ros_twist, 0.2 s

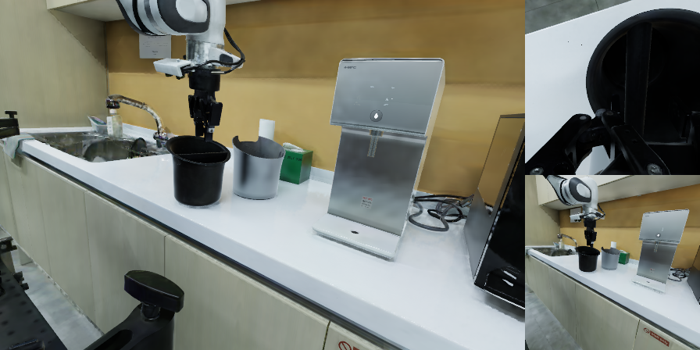R 544 11 189, 9 6 -99, 28 96 8, 50. Camera 64 -502 290, 80 53 -27, 57 -81 10

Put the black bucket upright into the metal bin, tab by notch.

twist: {linear: {x: 0.005, y: 0.005, z: -0.082}, angular: {x: 0.01, y: -0.02, z: 0.03}}
gripper: {position: 0.050}
